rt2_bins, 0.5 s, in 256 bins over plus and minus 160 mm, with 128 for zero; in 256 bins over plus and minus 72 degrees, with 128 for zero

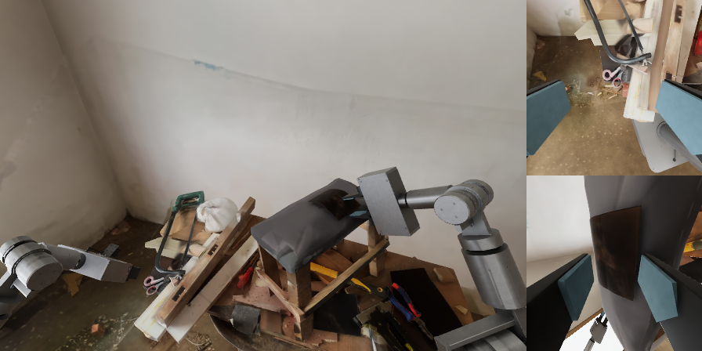R 588 -249 335, 62 45 -64, -52 -37 -77, 44. L 493 391 182, 48 -16 -87, -30 -95 1, 82. Base. Camera 64 2 793, 82 -1 -57, 0 -100 1

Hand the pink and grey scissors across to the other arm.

0 86 104 167 127 128 128 115 128 128 128 128 128 128 0 128 128 128
